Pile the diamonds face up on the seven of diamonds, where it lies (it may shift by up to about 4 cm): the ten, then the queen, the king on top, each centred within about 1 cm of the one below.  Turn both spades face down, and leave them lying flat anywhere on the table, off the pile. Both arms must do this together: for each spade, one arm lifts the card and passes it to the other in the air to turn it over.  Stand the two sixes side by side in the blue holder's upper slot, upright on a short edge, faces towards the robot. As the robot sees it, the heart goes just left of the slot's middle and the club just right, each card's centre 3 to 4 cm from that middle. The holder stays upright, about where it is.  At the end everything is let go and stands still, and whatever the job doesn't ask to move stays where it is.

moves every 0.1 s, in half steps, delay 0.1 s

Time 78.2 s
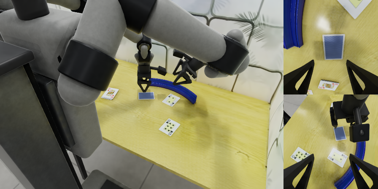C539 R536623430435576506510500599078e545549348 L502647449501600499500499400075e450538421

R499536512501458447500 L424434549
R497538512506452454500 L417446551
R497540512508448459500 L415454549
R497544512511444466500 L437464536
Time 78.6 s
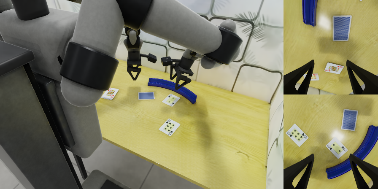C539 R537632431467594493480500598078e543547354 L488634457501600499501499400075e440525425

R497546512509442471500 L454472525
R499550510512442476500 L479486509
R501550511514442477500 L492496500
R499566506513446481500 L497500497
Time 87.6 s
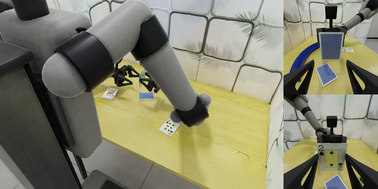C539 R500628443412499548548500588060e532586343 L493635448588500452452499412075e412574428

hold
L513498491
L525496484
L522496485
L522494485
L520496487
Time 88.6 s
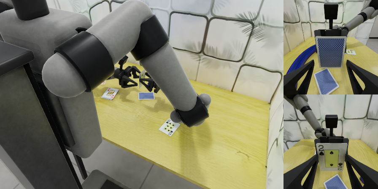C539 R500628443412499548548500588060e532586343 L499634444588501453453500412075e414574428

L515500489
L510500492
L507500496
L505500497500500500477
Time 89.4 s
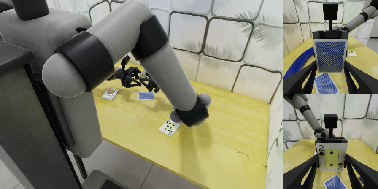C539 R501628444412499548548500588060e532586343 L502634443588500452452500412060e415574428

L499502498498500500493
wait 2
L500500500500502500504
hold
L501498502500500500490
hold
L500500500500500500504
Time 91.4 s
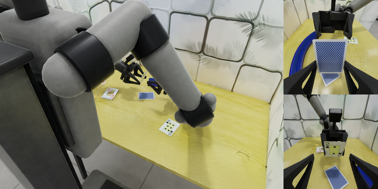C539 R511627438412500547547499588078e534584340 L501636447580540455452498412060e415554433

R505504497 L482502545534500554504
R505502497 L477506542534502552500
R505502497 L463512548534502552500
R505502497 L451518555534502554500
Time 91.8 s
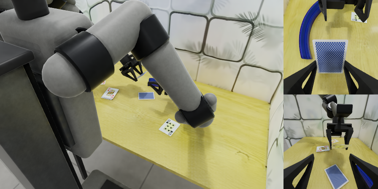C539 R511627438412500547547499588078e534584340 L496638456556576468453498412060e420537433

R503502497 L434524564533502556500
L429524568534504554500
L423530573532502552500
L428536570529502549500
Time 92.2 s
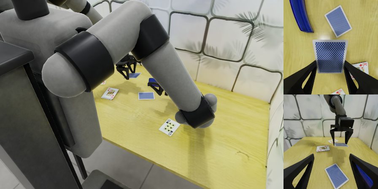C539 R512627438412500548548500588078e534584340 L483644467522597487452499412060e428532431

L452552541518502534490e523546500
L474568520510502519490e514564503
L485574496500500508504
L484562498499498506500
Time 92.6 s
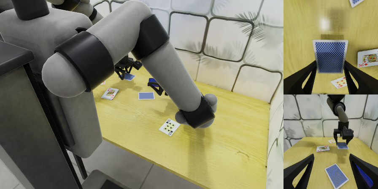C539 R512627438412500548548500588078e534584340 L475653476502600500451501413060e433538430

L494536500500500502516
L500516502500500500516
L501502502500500500512
L501498504
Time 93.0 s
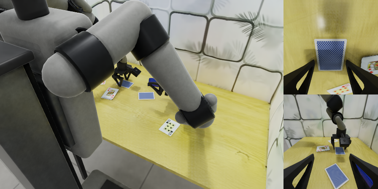C539 R512627437412500548548500588078e534584340 L473660475500600499452499412073e434545430

L501498504
L501498504
L501498504
hold
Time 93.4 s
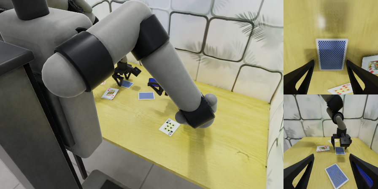C539 R512627437412500548548500588078e534584340 L473660476500600499452499412075e434545430

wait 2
L501494504
L502488507
L503480511
L504470516
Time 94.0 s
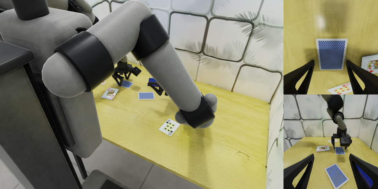C539 R512627437412500548548500588078e534584340 L473659476500600499452499412075e434544430

R490500508501504496500 L505446514
R478498515502506490500 L502428509
R447494530505512481500 L501406513502506500500
R425494543505516472500 L496392524502510500500
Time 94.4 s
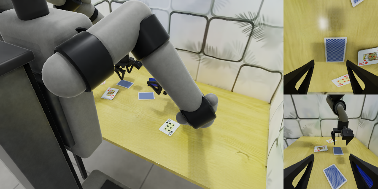C539 R510627440415503552552497585078e535583339 L476648478501600499450500414075e434536430

R410488551505522464500 L498386531502516500500e472426497
R410482562504528460500 L500388531502520500500e475436494
R404484562502530459500 L505390530502522500500
R404488562498532460500 L508392527500522500500
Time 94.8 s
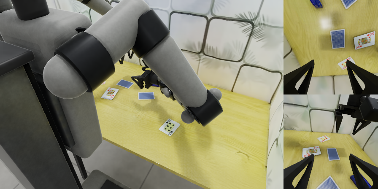C539 R491626450429522567564482574078e536580339 L478626483501600500439500421075e430523428

R401494563492536465500 L507390531502522500500
R394488568491538471500 L508388533502522500500
R394500568481544477500 L505388536502520500500
R390508565475546485500 L506392534502520499500
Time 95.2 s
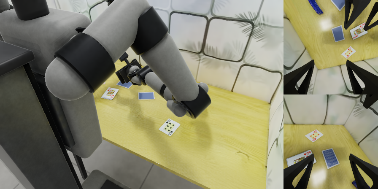C539 R474629461459545579577471557078e529584349 L481605487500600498426499433075e429514425

R387516564469548498500e341592587 L502420525502516499500
R389538554461550509500e305586576 L499442518502510500500
R395550547458552518500 L496472509
R398544550461552523500 L497492505
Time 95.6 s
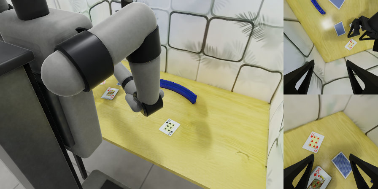C539 R454637472487566574592481533078e500597366 L482589492501600500419501441075e430510424

R411548548467546525500 L496504501
R416556538471538526500 L496504501
R451556521484520514500 L496502501
R478546507495506505500 L496502501
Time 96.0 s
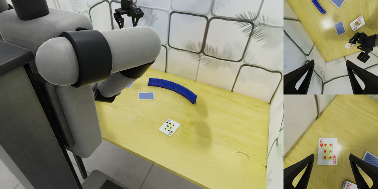C539 R440650480497580559600499506078e467596377 L482588492500600500419501441075e430510423

R497528503e483496502 L496502501
R505516503e482500497
R496498507
R500500508
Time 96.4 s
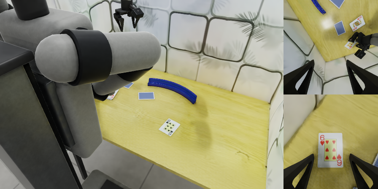C539 R439657480498582558600499505078e463594378 L482588492500600500419500441075e430510423

R503500505
hold
hold
R501498502
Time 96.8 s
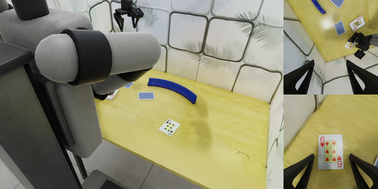C539 R439657481498581558600500504078e463594378 L482588492500600500419500441075e430510423

R501498504
hold
hold
hold
hold
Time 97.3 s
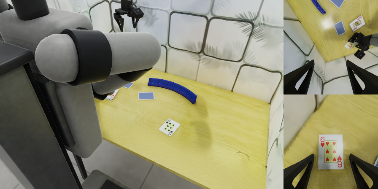C539 R439657481498581558600499505078e463593379 L482588492500600500419500441075e430510423

R500502500
R500508500
R500508500
R500508498
R500506500e489502495
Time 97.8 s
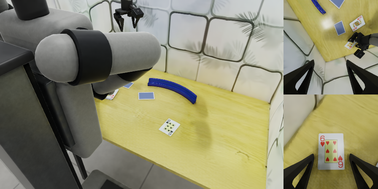C539 R438658480498582558600500505078e463593379 L482588492500600500419500441075e430510423

R500506500e487502495
R496504499
R498504500
R501502502
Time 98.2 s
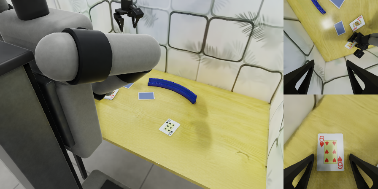C539 R439659481498581558600499505078e462593379 L482588492500600500419500441075e430510423

hold
R498504500
hold
R500504500
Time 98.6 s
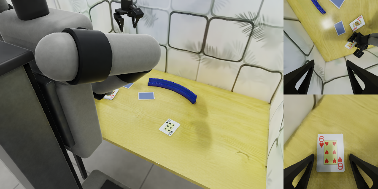C539 R439660481498581558600499505078e462593379 L482588492500600500419500441075e430510423

R500502500500500500474
R500502498500500500474e493504494
R501502496500500500485
R501504496500502502494
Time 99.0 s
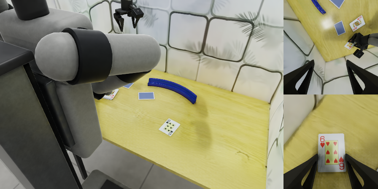C539 R439660481498581559600499505060e461593379 L482588492500600500419500441075e430510423

R500500500500500500494
R502498500500500500494
R502500500500500500504
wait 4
R500488500
R500474500
R502442500500496500500
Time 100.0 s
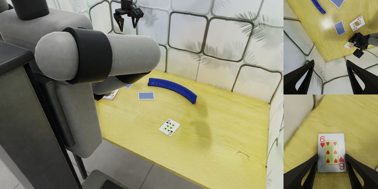C539 R439658481498581559600499504060e461593378 L482588492500600500419500441075e430510423

R503424495498494501500
R520434487490480499500
R533456477480466497500
R548474473477460492500
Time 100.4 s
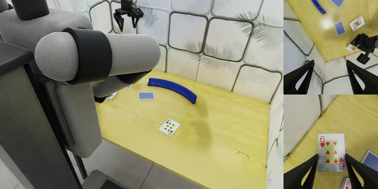C539 R441646479491585553599502515060e463594377 L482588492500600500419500441075e430510423

R553472480480460489500
R551474478481458487500
R556476475479456484500
R562476475480456482500
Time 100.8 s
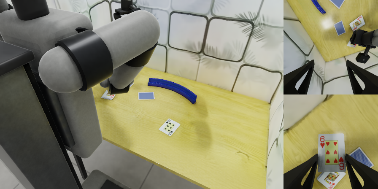C539 R449642473482592534590502543060e481589383 L482588492500600500419500441075e430510423

R567476474480454480500
R571480471479454476500
R576482470478454474500
R577476474482452473500
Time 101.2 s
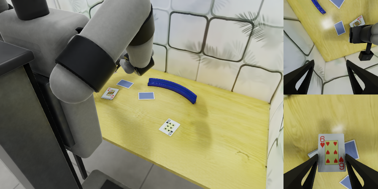C539 R458638466484598514571501570060e498573390 L482588492500600500419500441075e430510423

R578472479485450471500
R580476479485450469500
R581476482488452468500
R582478486491452469500
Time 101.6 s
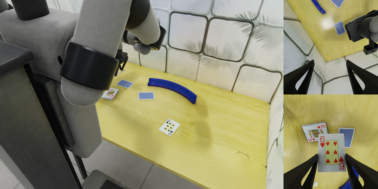C539 R470634461501600499540501591060e506555392 L482588492500600500419500441075e430510423

R582480488494452467500
R578480493496452468500
R573482496498452468500
R575484498502454469500
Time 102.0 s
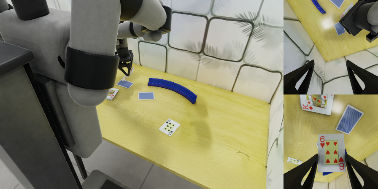C539 R485631458522597498507500600060e511543390 L482588492500600500419500441075e430510423

R575486498503456472500
R575486505505458472500
R574486509509458473500
R570488508510458476500
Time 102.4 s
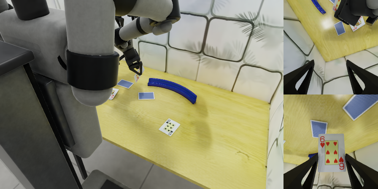C539 R498629458540591510475500597060e515536387 L482588492500600500419500441075e430510423

R566490507510460476500
R566490509512462476500
R562490508511462480500
R560490507513464483500
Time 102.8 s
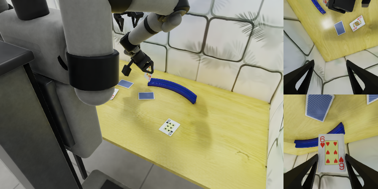C539 R511628459548583529449500586060e519531383 L482588492500600500419500441075e430510423

R562490508513466481500
R557492504515466483500
R552492505514464485500
R555492504514466485500
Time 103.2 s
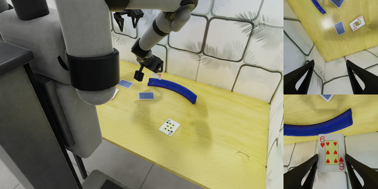C539 R521627461548573549429499571060e522528378 L482588492500600500419500441075e430510423

R555492504516468486500e528504472
R556496508516470487500e530514471
R563502506515472489500
R543524503510482494500
